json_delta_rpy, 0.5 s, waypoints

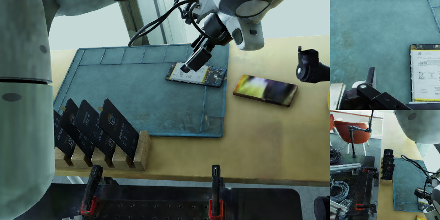R 651 -25 107, 5 68 -73, 99 -14 -7, 88. Camera -4 -198 714, 61 25 -75, 17 -97 -19

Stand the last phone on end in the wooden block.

{"arm": {"position": {"x": 37.8, "y": -17.9, "z": -69.5}, "rotation": {"roll": 13.3, "pitch": -5.5, "yaw": -2.1}}}
